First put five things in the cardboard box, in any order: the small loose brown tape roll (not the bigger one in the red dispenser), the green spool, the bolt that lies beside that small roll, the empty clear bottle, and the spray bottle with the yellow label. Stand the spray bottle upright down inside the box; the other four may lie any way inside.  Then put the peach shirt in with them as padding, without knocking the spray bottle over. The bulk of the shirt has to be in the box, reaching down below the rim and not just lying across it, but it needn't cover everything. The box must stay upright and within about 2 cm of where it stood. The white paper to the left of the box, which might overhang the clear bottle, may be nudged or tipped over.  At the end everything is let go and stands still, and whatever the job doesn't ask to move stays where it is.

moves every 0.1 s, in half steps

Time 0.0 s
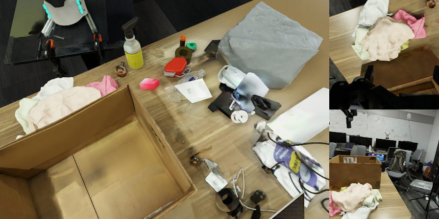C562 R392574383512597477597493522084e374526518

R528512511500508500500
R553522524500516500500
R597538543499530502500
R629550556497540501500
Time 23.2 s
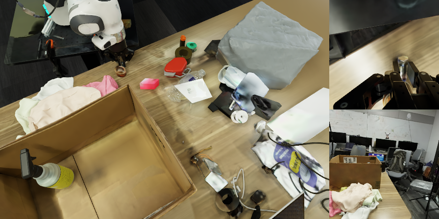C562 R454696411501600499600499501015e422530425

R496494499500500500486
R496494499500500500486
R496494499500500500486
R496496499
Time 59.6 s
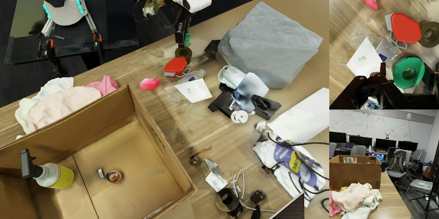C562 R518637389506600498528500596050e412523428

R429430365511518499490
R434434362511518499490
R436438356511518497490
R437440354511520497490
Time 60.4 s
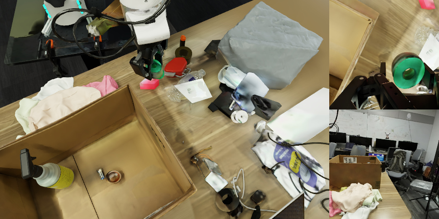C562 R494618340505600495552501585050e404524422

R452486341518522491490
R451496336518524491490
R452516334518528489490
R453534332516532489490
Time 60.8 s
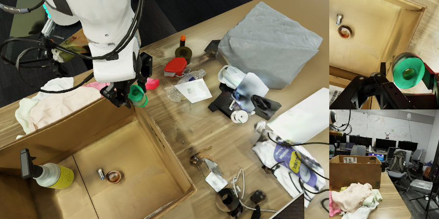C562 R484615319506600496563499577050e403531413

R458574342516540489490
R462608354515548488490
R482652395515548488490
R498682430515546488490
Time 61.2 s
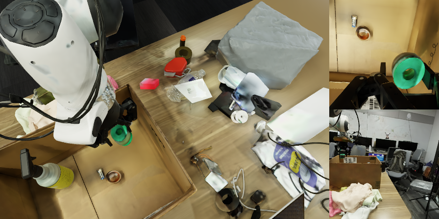C562 R474628296510600497581494559050e405548400

R513698460509530491490
R520702479507518492490
R518698489506508494490
R513694492504504495490
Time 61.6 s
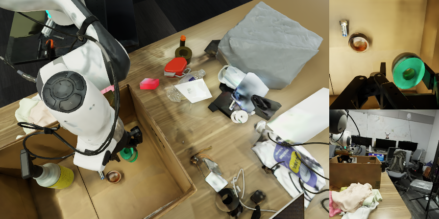C562 R475657293512599499586490551050e407561394

R507668492
R506644489
R504614489
R504594487
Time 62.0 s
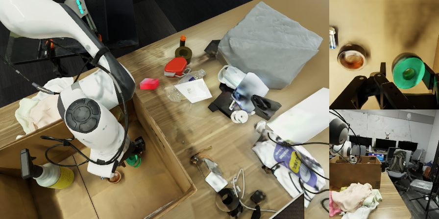C562 R475676294513599499586489550050e408571391

R503582486
R502578488
R501562490
R501548490
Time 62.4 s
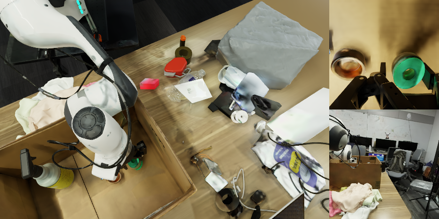C562 R475684293513599499586489549050e410577391

R501534492
R499526491
R498524493
R497526495
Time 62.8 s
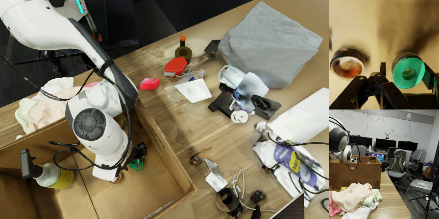C562 R476685292513599499586489549050e410579390

R497526497
R498518499
R500508500
hold
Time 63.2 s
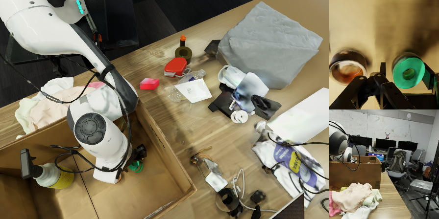C562 R475688292513599499586489550050e410582390

R502494501
R501494504
R498496506
R497498508
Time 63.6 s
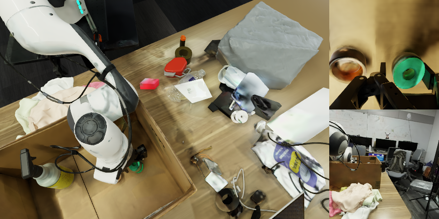C562 R476688292513599499586489550050e411582390

R498498506
R499498504
R499496504
R499496502
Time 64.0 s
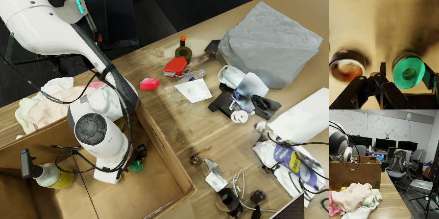C562 R476688292513599499586489550050e411582390

hold
hold
hold
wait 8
R499502504500500500517
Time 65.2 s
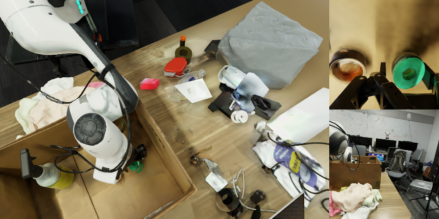C562 R476687292513599499586489550050e410582390

R499500504500500500516
R499500504500500500516
R499500502500500500511
R499498502
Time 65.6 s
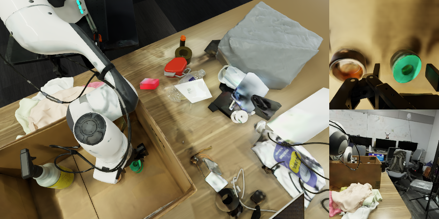C562 R475687292513599500586489550066e410582390

hold
R500470500
R500442500
R500392500
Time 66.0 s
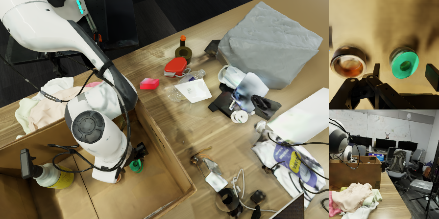C562 R476683292514599499586489550066e410578391

R499354504
R497328508
R496316511
R497316514
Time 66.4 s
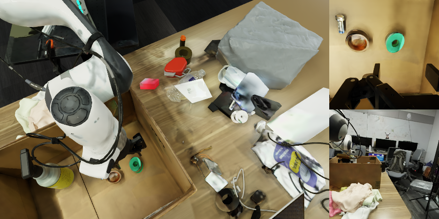C562 R476657290513599498585490552066e408565393

R499322515504504499500
R506344521504486499500
R513362523503466499500
R533392541503448499500
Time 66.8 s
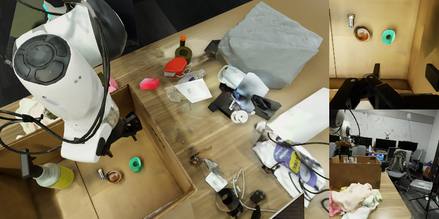C562 R475632294510599499580492560066e407554397

R547412554501438498500
R569438582500434500500
R583458604497432501500
R592480628497436503500
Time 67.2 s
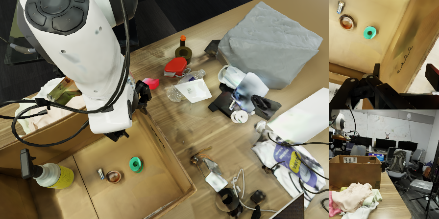C562 R486622307511599504555491583066e408547402

R592496640494440504500
R592510640492446504500
R592520636491450503500
R591530632491454501500
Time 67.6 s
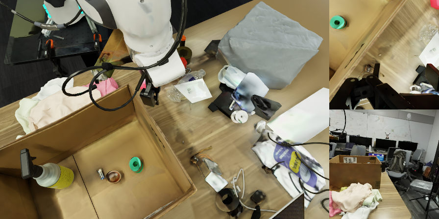C562 R501623331507600506530492595066e410539408

R592536628490458499500
R593540624490460499500
R596542623491460497500
R599546622491460497500
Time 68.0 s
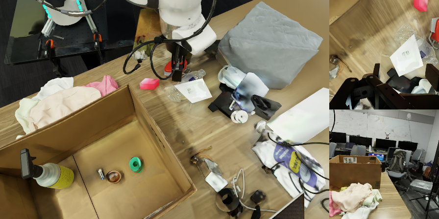C562 R515630354504600506508494599066e414536413

R602548618492458497500
R603554615492454497500
R608562612493452496500
R610578606494448494500
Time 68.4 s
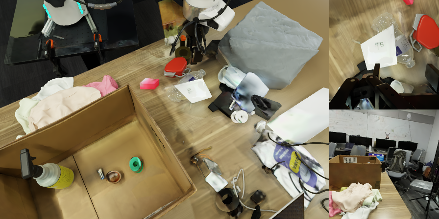C562 R527638376499600503484497599066e421536417

R611594603496444492500
R604612587498438493500
R598624573500436494500
R582630544499436496500
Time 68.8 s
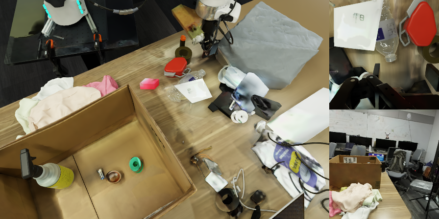C562 R536653393497600501452497588066e429543417

R571632522499438496500
R560620497500456494500
R553610482501474492500
R546574475499488491500
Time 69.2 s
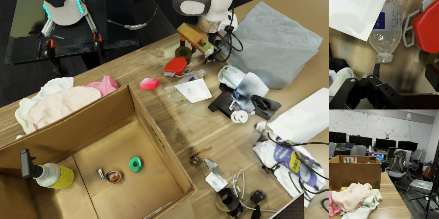C562 R539670397496600501433496574066e435552414

R544544475499496491500
R544520477499498491500
R543508479499500491500
R542506482498500493500
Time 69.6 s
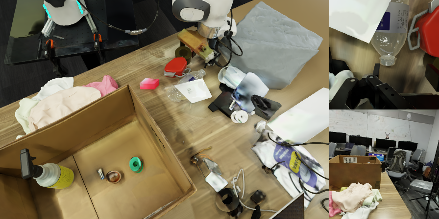C562 R540673396496600501432497573066e436555414

R539508484498502493500
R534510486498502493500
R525508487
R516504489
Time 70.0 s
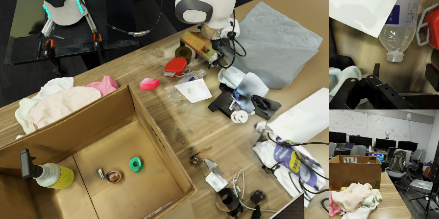C562 R544674395499600500432499573066e438558414

R508500490
R502496494
R498496499
R497496503
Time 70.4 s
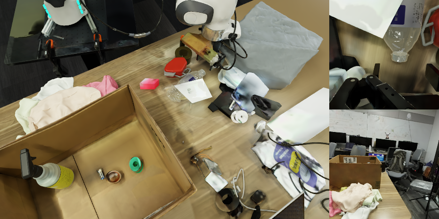C562 R545674394500600500432500574066e439559414

R497496503
R497496503
R497496503
R497496503
R497496503
R497496503
R497498503
R497498503
R495498503
R495498503
R495498503
R495498503
R496520507500500500490
R495542509500500500490
R497558508500500500492
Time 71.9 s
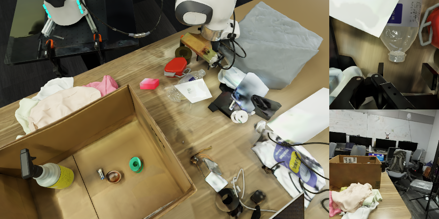C562 R544676395499600501432499573056e439559414

R501570503
R505576497
R508578494
R511576491
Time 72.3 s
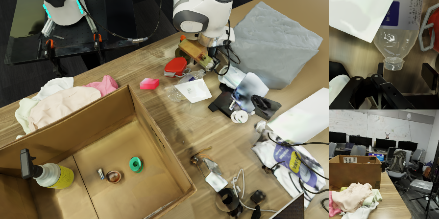C562 R543683397499600502431498573057e440562413

R514572490
R517554487
R520538485
R520524485
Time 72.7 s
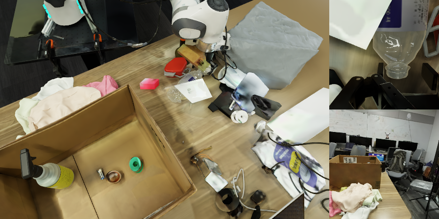C562 R542690397499600503431497573057e441566413

R520518485
R518516485
R517518487
R514518490
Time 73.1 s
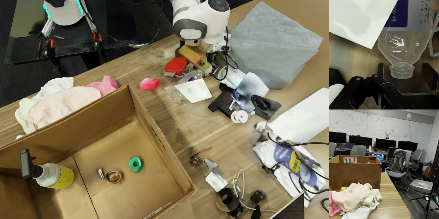C562 R543691396499600501431499573057e442567413

R510516495
R506510496
R503502497
hold
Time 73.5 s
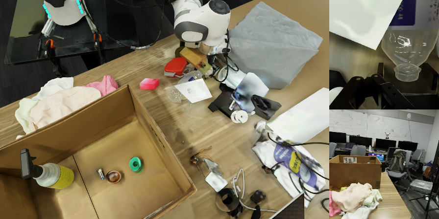C562 R545693395500600500432499573057e443569413

R498494499
R497496501
R497496503
R497496503
R497496503
R497496503
R497496503
R497496503
R495496503
R495496503
R496496501
R495496503
R495498503
R495498503
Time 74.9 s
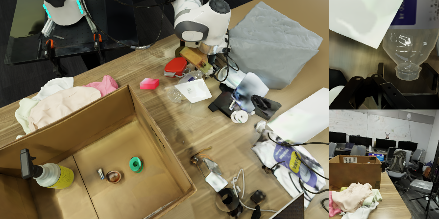C562 R545693395500600500432500573057e443569413

hold
hold
hold
hold
hold
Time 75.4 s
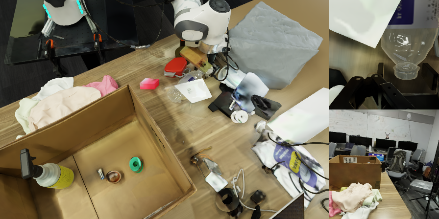C562 R545692396500600500432500573057e443568413

R499502497500500500460
R499500497500500500460
R501500498500500500460
R500500500500500500460
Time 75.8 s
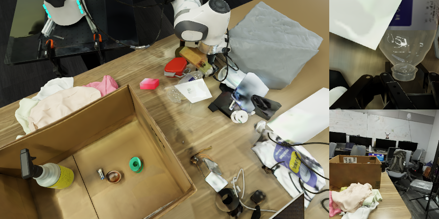C562 R544692395499600500432500573037e443568413

R502500501500500500463
R502500501500500500464
R502500501500500500464
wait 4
R502480501
R500460500
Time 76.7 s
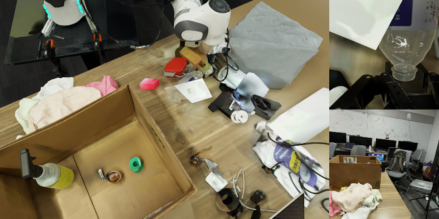C562 R545692395500600500432500573037e442568413

R496442505
R487432513
R468428527
R451428539504502506490
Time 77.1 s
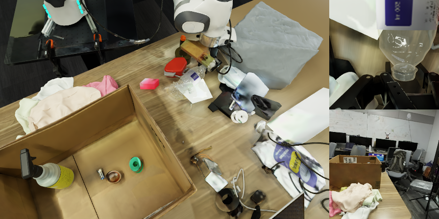C562 R545683396502600498432502573037e440562414

R437430549504502506490
R429432554504502506490
R428428552504500506490
R432422547
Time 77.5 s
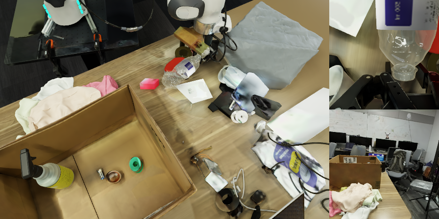C562 R538674402500600499432500573037e434551415

R442400533
R451382521
R459374509
R463374502
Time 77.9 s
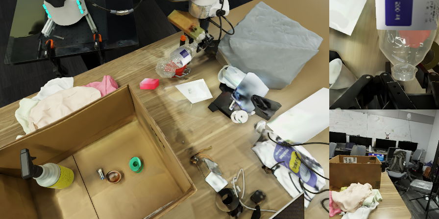C562 R533658404501600500433501574037e427540418

R472412503
R479448506
R485480508
R491494509506496502490
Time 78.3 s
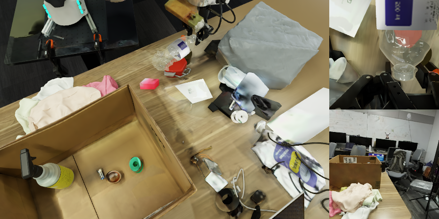C562 R531650404500600498433501574037e423534421

R493496508506498502490
R498492506
R501492503
R502492501
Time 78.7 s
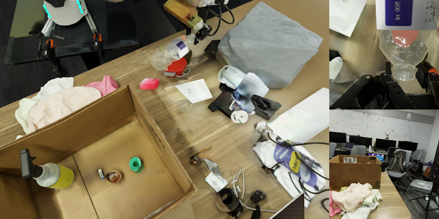C562 R530650405499600500432499574037e423534421

R503494499
R503496497
R503496497
R503498497
R503498497
hold
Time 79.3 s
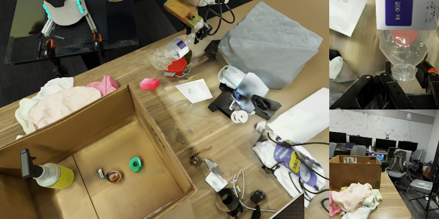C562 R530650405499600500432499574037e423534421

hold
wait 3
R502470501
R502438501500504500490
R492388485501510498490
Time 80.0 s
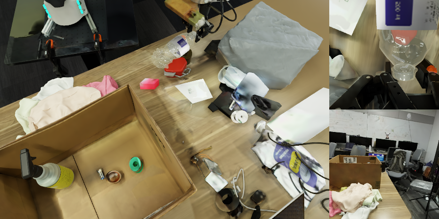C562 R531645405499600502433498574037e422532422

R481352468501516498490
R458342431501520498490
R439348404499522497490
R421380377499522497490
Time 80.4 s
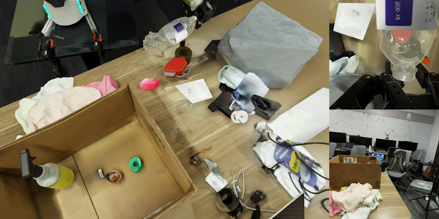C562 R526622396501600502441499581037e414525427

R412410361501520498490
R407442349503518499490
R407462344503518497490
R408480341503516497490
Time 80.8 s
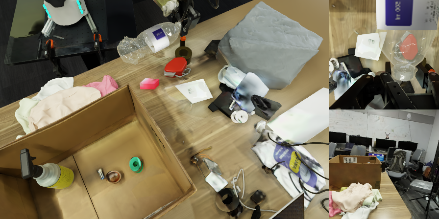C562 R512611373502600503449499586037e407522427

R408490339503516499490
R411500337503514499490
R417508337503514497490
R420522334506514496490
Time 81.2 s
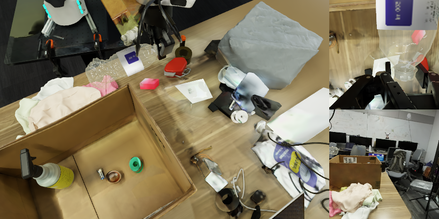C562 R496609349502600503456499590037e402524422

R419532332506514496490
R420546328505514497490
R421556326503516497490
R426580332503518499490
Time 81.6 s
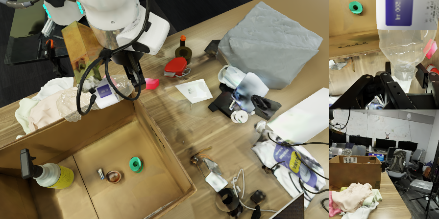C562 R483612326505600505463497593037e400532412

R428602337503520499490
R447640368503522499490
R463670397502524501490
R485694432500518500490
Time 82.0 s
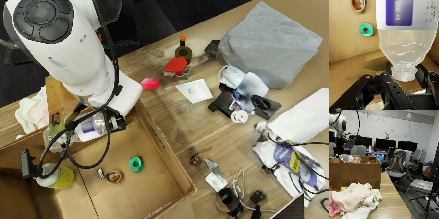C562 R473630310507599509472494596037e400544401

R501704454496512501490
R509704467493508502490
R508700475491506503490
R506674481491504503490
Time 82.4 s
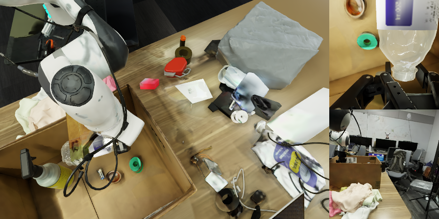C562 R473658307508599510474493596037e401557394

R504650482491504503490
R502618482492504504490
R500596481491504503490
R501582477491504503490
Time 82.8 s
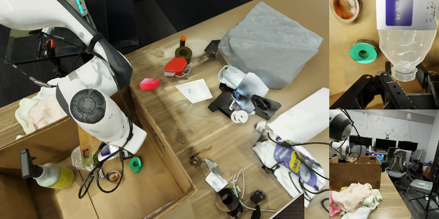C562 R473674308508599510474492596037e402565392

R501578477491504503490
R501562477491504503490
R503546478491504503490
R503534478491504503490
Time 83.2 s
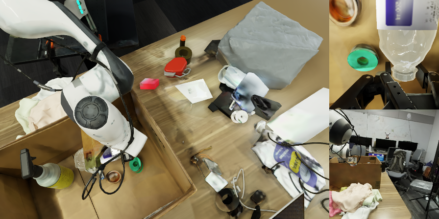C562 R473680308508599510475492596037e403568391

R503526480490504505490
R500524481490504505490
R500526481490502505490
R501524485492502504490
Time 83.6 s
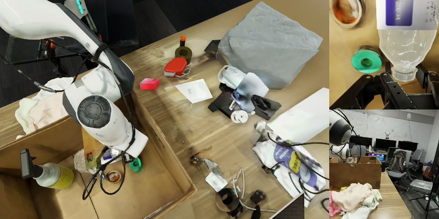C562 R473681306507600507475495597037e404569391

R501518492
R500510494
hold
R499496497
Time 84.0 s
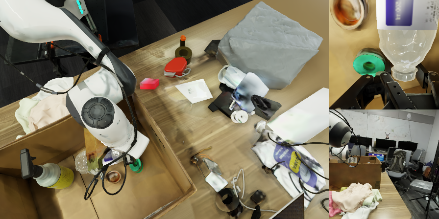C562 R473684305506600505476496597037e405571390

R500494500
R499496502
R499498504
R499498504
R499498504
R499498504
R499498504
R499498504
R499498504
R499498504
R499498504
R499498504
R499498504
R499498504
R499498504502500501528
